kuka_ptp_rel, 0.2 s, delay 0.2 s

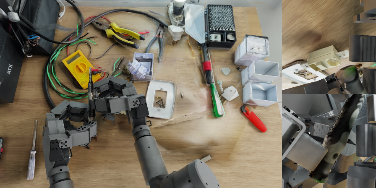R joints -101 119 -138 89 119 42 130, 442 67 145, -1 98 20, -57 -17 81, 9, tips -59 -78 126, -63 -101 125, -32 -96 99, -5 -90 65. L joints -80 -112 -39 85 94 -76 45, 403 68 102, 40 -84 -36, 61 54 -58, 12, tips -57 94 117, -58 117 115, -26 118 110, -11 105 32. Camera 294 -68 619, 33 2 -94, 1 -100 -2

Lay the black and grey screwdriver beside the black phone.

R: PTP_REL {A1 -0.23, A2 -1.02, A3 -0.08, A4 1.21, A5 0.82, A6 0.08, A7 -0.43}
R: GRIP(23.0)
R: SET_thumb({thumb_x 0.2, thumb_y 1.7, thumb_z 1.7})
R: SET_index({index_x -0.6, index_y -1.5, index_z 1.3})
R: SET_middle({middle_x -6.3, middle_y -21.3, middle_z 24.8})
L: PTP_REL {A1 0.02, A2 -0.01, A3 -0.02, A4 0.01, A5 0.02, A6 0.04, A7 -0.07}
L: GRIP(8.5)
